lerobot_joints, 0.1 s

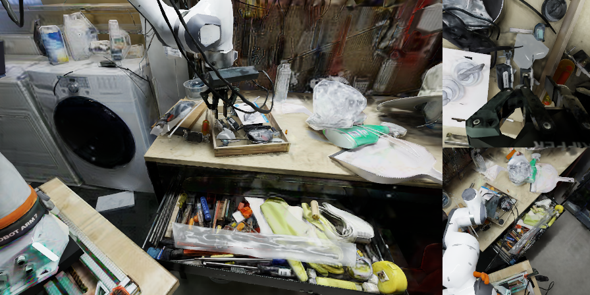R joints -8 16 -2 -117 0 136 -69, 582 -111 78, 0 -2 -100, -84 54 -1, 30. Camera 35 -515 438, 65 48 -60, 59 -81 -1
{"j1.pos": -8.3, "j2.pos": 16.3, "j3.pos": -2.2, "j4.pos": -117.3, "j5.pos": 0.2, "j6.pos": 135.6, "j7.pos": -68.7, "grip.pos": 34}

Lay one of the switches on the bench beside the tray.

{"j1.pos": -9.1, "j2.pos": 16.1, "j3.pos": -1.5, "j4.pos": -117.8, "j5.pos": 1.1, "j6.pos": 136.9, "j7.pos": -69.8, "grip.pos": 35}
